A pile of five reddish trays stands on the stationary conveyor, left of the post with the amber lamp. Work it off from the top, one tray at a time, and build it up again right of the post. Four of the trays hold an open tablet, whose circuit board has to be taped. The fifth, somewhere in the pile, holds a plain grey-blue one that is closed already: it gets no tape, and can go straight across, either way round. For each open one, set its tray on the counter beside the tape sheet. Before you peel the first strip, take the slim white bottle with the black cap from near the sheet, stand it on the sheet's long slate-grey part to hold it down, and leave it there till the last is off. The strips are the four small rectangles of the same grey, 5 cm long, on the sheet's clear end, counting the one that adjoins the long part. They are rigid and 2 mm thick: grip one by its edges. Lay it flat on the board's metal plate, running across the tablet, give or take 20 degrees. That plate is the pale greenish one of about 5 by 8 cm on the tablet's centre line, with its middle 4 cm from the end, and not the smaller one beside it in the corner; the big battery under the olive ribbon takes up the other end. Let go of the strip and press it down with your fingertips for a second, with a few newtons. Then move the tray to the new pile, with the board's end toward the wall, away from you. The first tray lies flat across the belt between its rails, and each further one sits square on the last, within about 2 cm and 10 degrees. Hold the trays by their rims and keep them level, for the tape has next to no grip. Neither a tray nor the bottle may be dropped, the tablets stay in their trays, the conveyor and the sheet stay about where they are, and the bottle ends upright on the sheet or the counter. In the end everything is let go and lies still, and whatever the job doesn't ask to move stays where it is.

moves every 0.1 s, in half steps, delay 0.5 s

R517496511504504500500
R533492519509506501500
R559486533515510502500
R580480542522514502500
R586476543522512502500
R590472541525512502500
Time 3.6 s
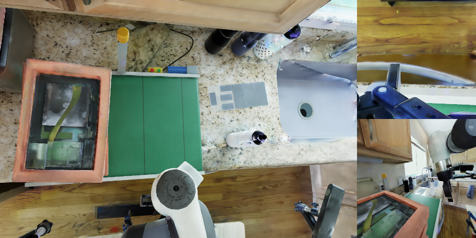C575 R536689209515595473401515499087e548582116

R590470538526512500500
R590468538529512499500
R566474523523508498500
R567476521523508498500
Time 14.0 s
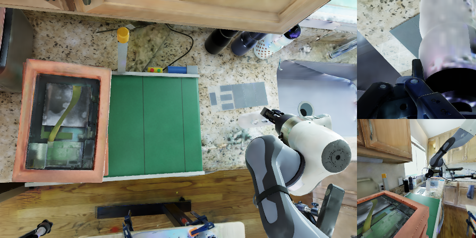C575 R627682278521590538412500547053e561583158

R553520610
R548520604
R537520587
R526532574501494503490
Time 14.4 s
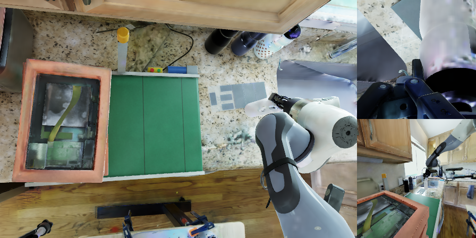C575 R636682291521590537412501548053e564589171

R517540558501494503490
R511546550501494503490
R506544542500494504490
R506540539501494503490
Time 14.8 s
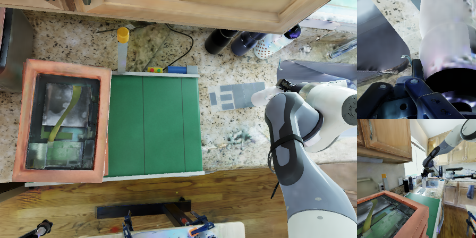C575 R643682303522591536412502548053e568595181

R503532535501494503490
R501532532501494503490
R499534528502494504490
R497536527502494504490
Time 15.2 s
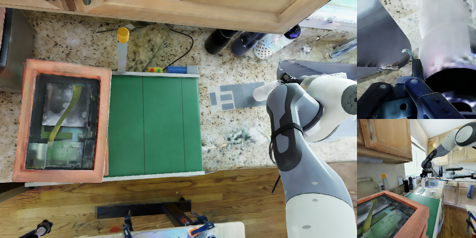C575 R647685308522591536413502549053e571600187

R497536524502494504490
R498530525502494501490
R498524525502494501490
R498520525502494501490
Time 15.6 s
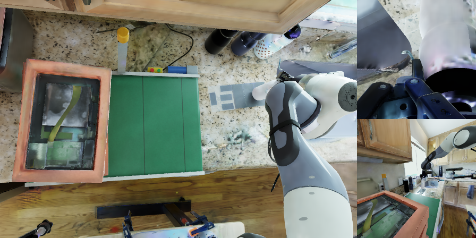C575 R648687310522591536413502549053e572602189

R500518526504494500490
R498520525503494502490
R498520525503494502490
R499518523503494499490
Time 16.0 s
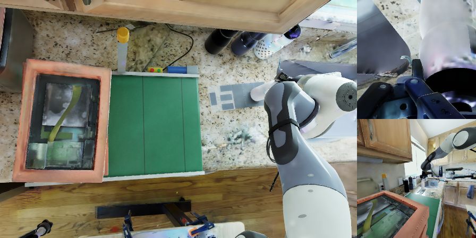C575 R647690309521591535413501549053e572603190

R503514518
R501510510
R500510504
R497510501
R498510499
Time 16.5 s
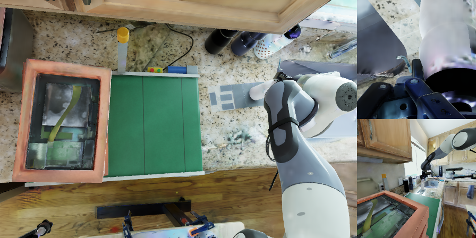C575 R647691311520591537412500547053e573604190

R497510498
R497510498
R497510498
R497510498
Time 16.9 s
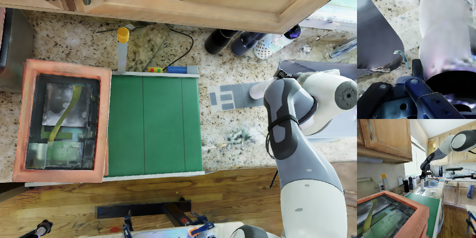C575 R647691313520590538411500546053e573605192

R497510498
R497510498
R497510498
R498506496
R498502496
R496502495497500501535
R496504495497500501535
R496504495497500501535
R498500496497500501526
R497488498499500502513
R498480499
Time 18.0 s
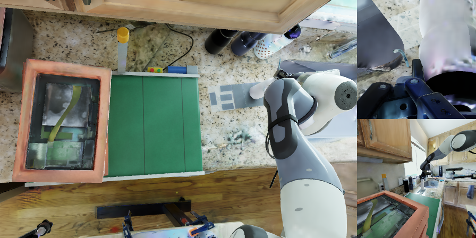C575 R648691313520590538411500546053e573605192

R498482496
R497488493
R496492491
R498494489
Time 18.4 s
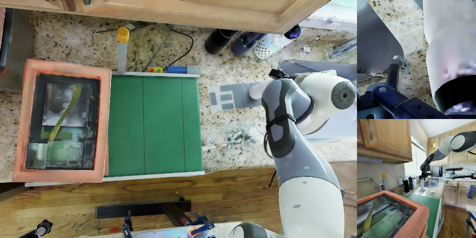C575 R647693313520591537411500546087e573606192

R499496490
R501498491
R495482485
R492464479
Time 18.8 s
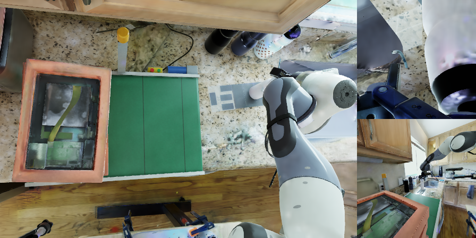C575 R647692314520590538411500546087e573606193

R481428462
R474396448
R459376434
R449368424
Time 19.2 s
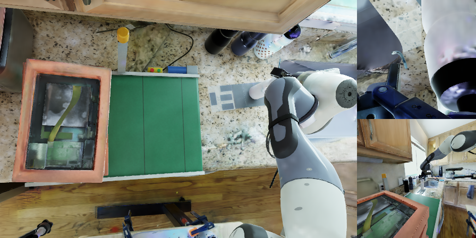C575 R647690313519591537411500546087e573605192

R428406430494498498500
R413446440492496497500
R405482451489496498500
R431504468492498497500
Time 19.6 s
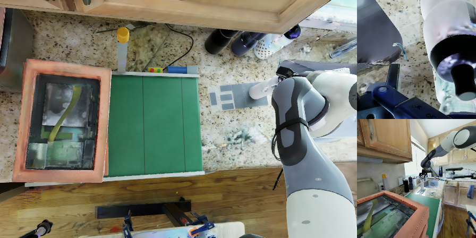C575 R646680311518591538411498546087e571601187

R432512473492498497500
R432512473492496497500
R420508473490496496500
R432504476493496496500
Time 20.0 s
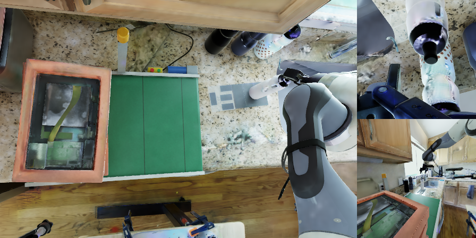C575 R636663302516591538410497543087e566591176

R426500474493496496500
R423500472493496496500
R412502470492496497500
R430502476495496497500
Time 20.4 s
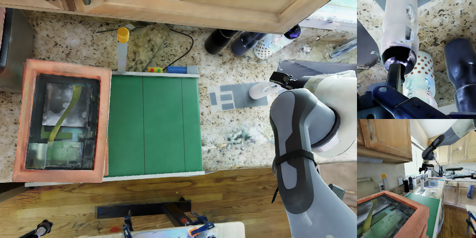C575 R624664299513593535409498541087e562588170

R428502475495496497495
R426502474493496496495
R416502472493494496495
R431500478495496497500
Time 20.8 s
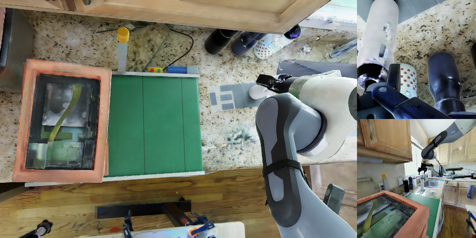C575 R613664296511594532408498538087e560586166

R430500476495496497500
R428500475493496496500
R419500474493496496500
R435500480496496495500
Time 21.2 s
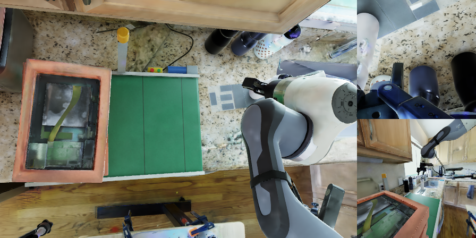C575 R601665294509595529406498535082e557584162

R432500480496496495500
R430500476494496494500
R419500474494494494500
R435500480497496493500
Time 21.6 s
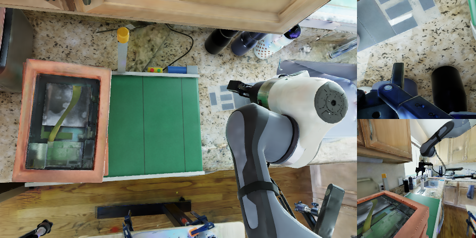C575 R589665291506596526405497532082e556583159

R433498479497496493500
R431500478494496494500
R422500477494496494500
R438500482497496493500
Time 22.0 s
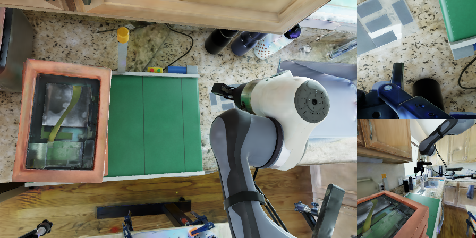C575 R577665288504597523404497529082e554582156

R435500482497496493495
R432500480497496493495
R423500479494496494495
R439498485497496493500
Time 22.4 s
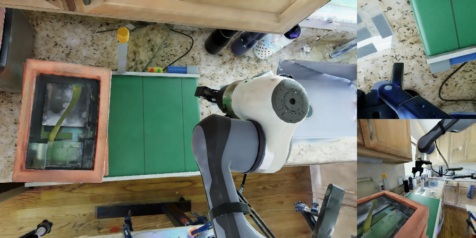C575 R565666285503598520403497526082e552581154

R437498484497496493500
R434498484497496493500
R424498482496496495500
R439498487497498493500
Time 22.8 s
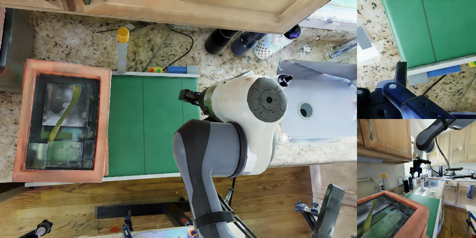C575 R553666282501598517403497523077e551581152

R437498488497496493500
R431496489497496493500
R421496490496496495500
R437494495499498494500
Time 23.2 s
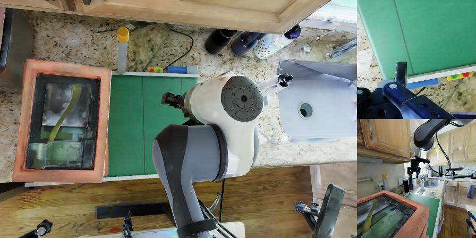C575 R541666279500599514402497519077e549581152

R433494497498496496500
R428496497498496496500
R417498497496496495500
R430500503
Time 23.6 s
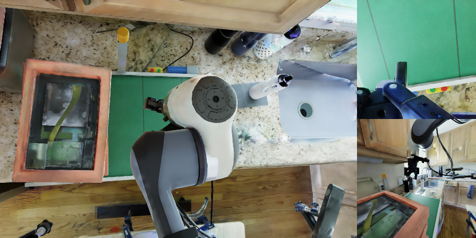C575 R530667276500599511401498516077e548581151

R426502505497496498495
R425504507495496497494
R413506506494496498495
R427506510
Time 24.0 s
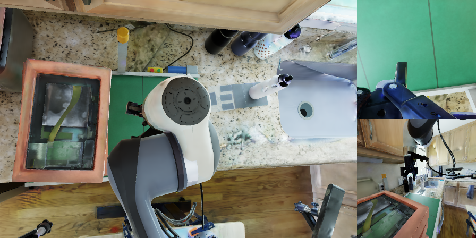C575 R520666273500600508401499513077e547581151

R420508510496498500500
R416510508494496498500
R409510506494496498500
R421510509
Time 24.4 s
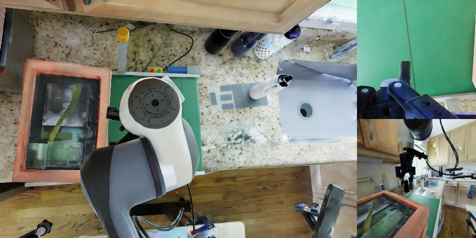C575 R508666269500600505400499509071e545581152

R439526513
R460538517
R474544519498502499500
R477544521
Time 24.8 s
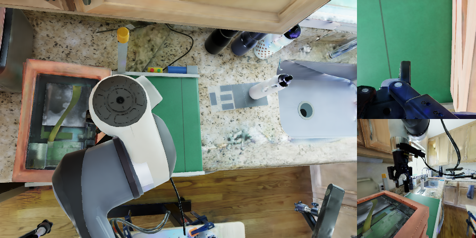C575 R497666267500600502400500506071e543582155

R478538524
R478532524
R480528520
R483526520507502500500
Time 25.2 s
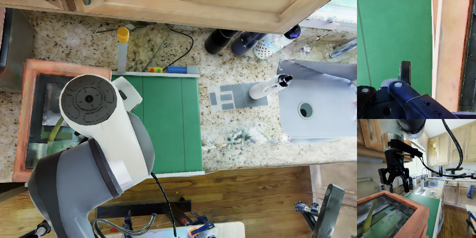C575 R489669265500600499400500504071e541583158

R485528519507502500500
R488530519507502500500
R489528517506502499500
R489522517
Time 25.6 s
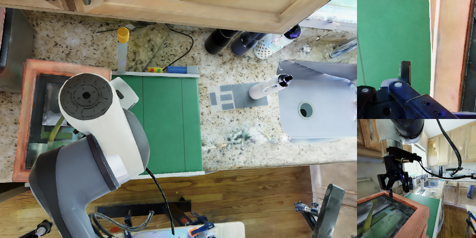C575 R487674265500600497400500504071e540584160

R490516520506502499500
R490512520507502500500
R490512520507502500500
R492512516
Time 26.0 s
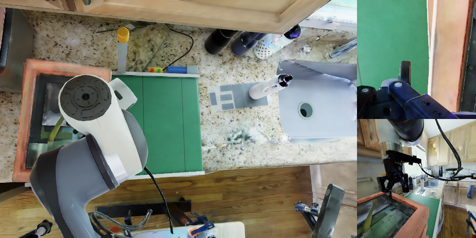C575 R487676265500600498400500504071e540584161

R496510510
R500506507
R502500504
R502496501
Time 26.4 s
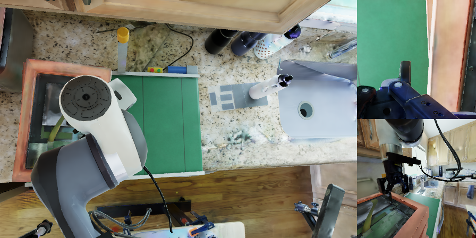C575 R486677266500600498400500504071e539585162

R502496501
R500496500
R500496500
R500496500
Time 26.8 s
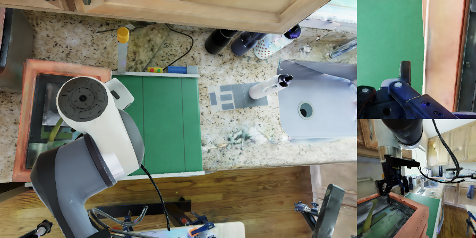C575 R485679267500600500400500505071e539585163

R500496500
R500496500
R501496498
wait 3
R508496498
R513494499
R513494499498500499460
R513496499498500499460
R513498499498500499460
R513500499498500499460
R513500499498500499464
R507500497497500501470
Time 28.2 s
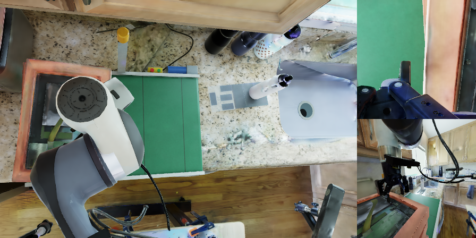C575 R485679268500600501400500505071e539585163

R503500495497500501476
R503500495497500501475
R503500495497500501475
R503500495
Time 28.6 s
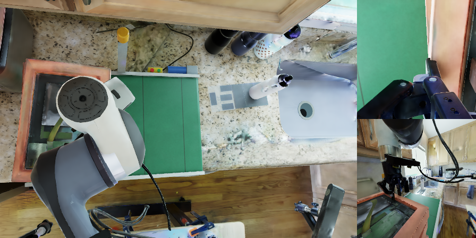C575 R486678268501600501400501505027e539585163

R503500495
R503500495
R502500497
R502492497
R502486497
R500468500
R496450502
R494438506
R489430510506498506490
R488442511507498507490
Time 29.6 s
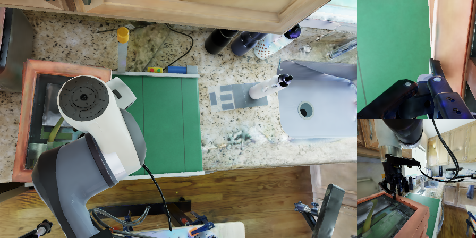C575 R487678267501600500400501505025e539585163

R487458513507498507490
R486472510506498506490
R485480512506498506490
R485482512506498506490
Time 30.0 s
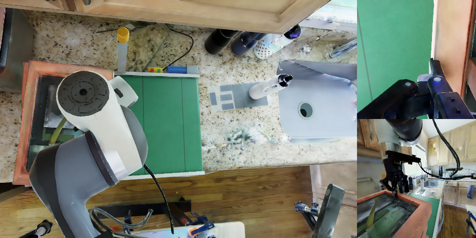C575 R488675266503600497400503506025e539585162

R484482514506498506490
R485484512506498506490
R488488511505498503490
R493494507
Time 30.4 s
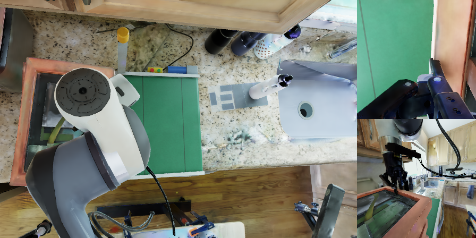C575 R489670266503600498400503506025e540584161

R495500504
hold
hold
R498504499
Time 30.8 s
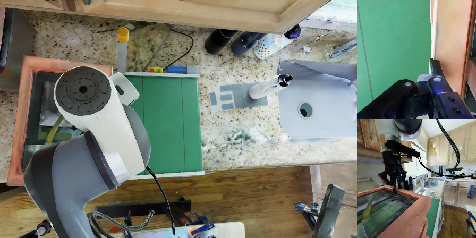C575 R488669267501600498400501505025e540584161

R498504499
R499504497
hold
hold
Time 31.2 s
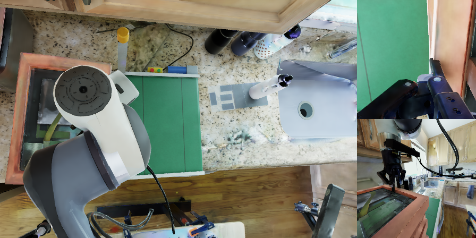C575 R487668268500600500400500504025e540584161

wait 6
R520496494500504500490
R537494486500506500490
R564492477500510500490
R587488468500514500490
R593484462502514501490
R596484457501516503490
R594486453501518503490
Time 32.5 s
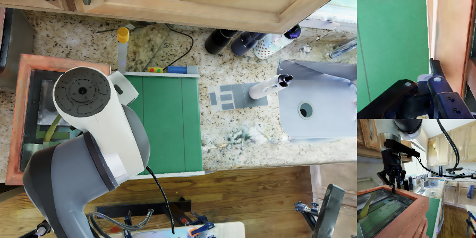C575 R487669267500600500400500504025e540584160

R594488453501520503490
R566492464501514503490
R565494465502518504490
R568496465501522506490
